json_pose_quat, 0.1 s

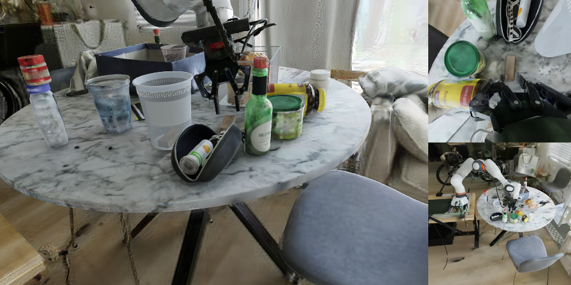R 596 -298 34, -24 -30 -92, -48 87 -16, 42. Camera 98 -650 262, 69 56 -46, 60 -80 -6
{"arm": {"position": [0.596, -0.298, 0.034], "rotation": [0.154, 0.230, -0.953, 0.121], "gripper": 0.042}}

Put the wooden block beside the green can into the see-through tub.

{"arm": {"position": [0.600, -0.299, 0.018], "rotation": [0.149, 0.220, -0.956, 0.127]}}
